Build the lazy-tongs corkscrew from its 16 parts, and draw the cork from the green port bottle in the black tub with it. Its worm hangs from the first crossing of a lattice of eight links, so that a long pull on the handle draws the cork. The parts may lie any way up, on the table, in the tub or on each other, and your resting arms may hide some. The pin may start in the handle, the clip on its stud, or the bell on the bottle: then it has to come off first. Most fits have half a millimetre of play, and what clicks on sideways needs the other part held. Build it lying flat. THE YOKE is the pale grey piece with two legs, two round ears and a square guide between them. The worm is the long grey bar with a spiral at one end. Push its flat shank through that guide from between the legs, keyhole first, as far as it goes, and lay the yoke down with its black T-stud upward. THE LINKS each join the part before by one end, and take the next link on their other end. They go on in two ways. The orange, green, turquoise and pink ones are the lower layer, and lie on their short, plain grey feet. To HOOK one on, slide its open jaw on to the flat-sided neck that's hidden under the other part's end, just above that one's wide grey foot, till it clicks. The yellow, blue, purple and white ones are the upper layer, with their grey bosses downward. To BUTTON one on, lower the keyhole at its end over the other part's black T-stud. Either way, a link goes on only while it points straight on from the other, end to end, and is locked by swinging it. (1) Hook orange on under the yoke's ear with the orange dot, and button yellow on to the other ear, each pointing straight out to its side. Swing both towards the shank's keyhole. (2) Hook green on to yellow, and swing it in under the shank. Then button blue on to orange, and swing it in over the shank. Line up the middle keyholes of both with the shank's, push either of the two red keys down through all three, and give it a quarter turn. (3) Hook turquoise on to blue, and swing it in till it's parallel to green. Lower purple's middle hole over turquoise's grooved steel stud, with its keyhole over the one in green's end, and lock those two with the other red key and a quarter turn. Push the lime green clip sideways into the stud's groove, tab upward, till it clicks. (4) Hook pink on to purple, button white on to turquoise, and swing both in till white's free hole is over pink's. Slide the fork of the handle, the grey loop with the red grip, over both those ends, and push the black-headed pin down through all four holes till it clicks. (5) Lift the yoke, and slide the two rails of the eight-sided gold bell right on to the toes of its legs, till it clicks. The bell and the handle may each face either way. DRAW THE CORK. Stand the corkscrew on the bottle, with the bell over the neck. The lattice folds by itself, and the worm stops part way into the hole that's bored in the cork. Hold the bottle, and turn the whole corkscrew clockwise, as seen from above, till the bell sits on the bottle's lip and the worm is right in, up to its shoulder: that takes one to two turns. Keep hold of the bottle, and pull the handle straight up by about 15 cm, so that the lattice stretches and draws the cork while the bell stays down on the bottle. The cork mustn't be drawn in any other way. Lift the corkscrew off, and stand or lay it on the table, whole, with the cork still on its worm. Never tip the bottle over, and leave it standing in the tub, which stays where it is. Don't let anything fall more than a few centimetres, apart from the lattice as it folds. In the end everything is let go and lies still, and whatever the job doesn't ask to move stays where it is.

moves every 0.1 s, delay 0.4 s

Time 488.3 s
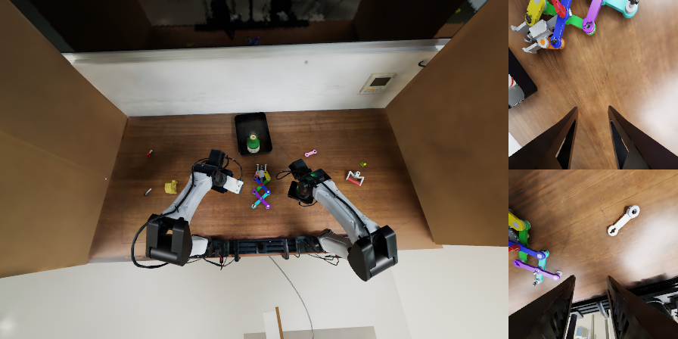C569 R544703294500600500592500460043 L464705314520597515468521408042

L469494505505490491500
L467494507505489490500
L469495507505490491500
L469496510505490491500
